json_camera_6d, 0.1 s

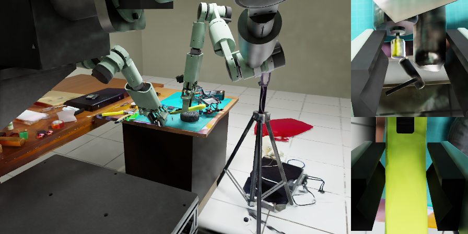R 41 -38 1074, -14 93 34, 29 -29 91, 24. L -67 14 1098, 29 59 76, 87 17 -46, 34. Camera 422, 0 -94 -35
{"right": {"position": [0.041, -0.038, 1.074], "rotation": [-0.947, -0.224, 0.230, 0.290, -0.287, 0.913], "gripper": 0.024}, "left": {"position": [-0.067, 0.014, 1.098], "rotation": [0.403, -0.789, 0.463, 0.870, 0.173, -0.463], "gripper": 0.034}}

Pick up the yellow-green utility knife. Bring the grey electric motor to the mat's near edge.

{"right": {"position": [0.043, -0.038, 1.077], "rotation": [-0.946, -0.223, 0.235, 0.295, -0.289, 0.911], "gripper": 0.000}, "left": {"position": [-0.068, 0.016, 1.097], "rotation": [0.399, -0.788, 0.469, 0.872, 0.169, -0.458], "gripper": 0.000}}
